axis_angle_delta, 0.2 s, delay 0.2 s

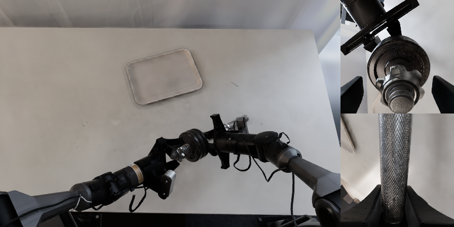R 263 -70 106, 29 66 -69, -80 -23 -56, 24. L 204 11 158, 51 -75 -43, -50 15 -85, 79. Camera -14 21 930, 41 1 -91, 1 -100 -1

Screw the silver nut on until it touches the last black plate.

right position: 0.6 -0.1 0.5; rotation: 0.36 -0.30 -0.89 1.6; gripper: 0.0
left position: 0.1 0.2 -0.2; rotation: -0.51 0.75 0.42 77.7; gripper: 7.9
